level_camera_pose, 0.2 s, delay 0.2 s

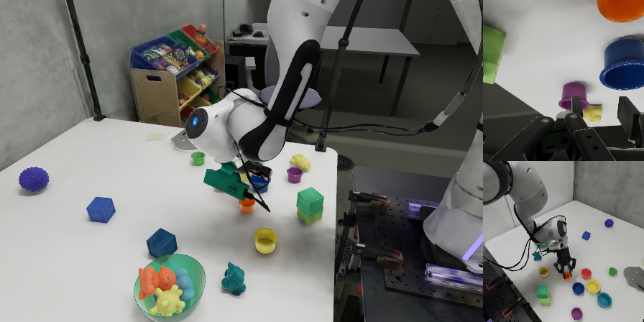R 62 542 741, 47 74 48, -76 6 65, 38. Camera 659, 0 55 83, 100 0 0
R515636435547574548424506565038

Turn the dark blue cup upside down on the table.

R515643441550571550429500570038
